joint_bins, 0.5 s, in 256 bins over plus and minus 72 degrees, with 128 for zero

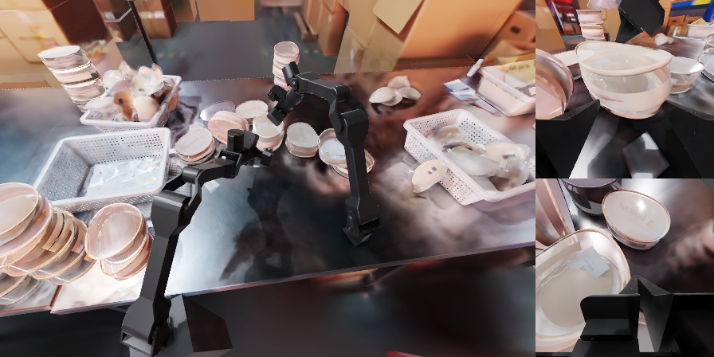R joints -4 129 112 -41 -13 -33, 566 -309 98, 53 19 -82, 51 -85 13, 0. L joints -44 142 100 20 14 5, 456 -181 56, 49 -79 -37, -85 -53 1, 86. Camera -135 72 667, 55 -26 -79, -43 -90 0

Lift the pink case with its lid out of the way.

127 130 147 111 128 127 0 128 123 134 117 128 128 255
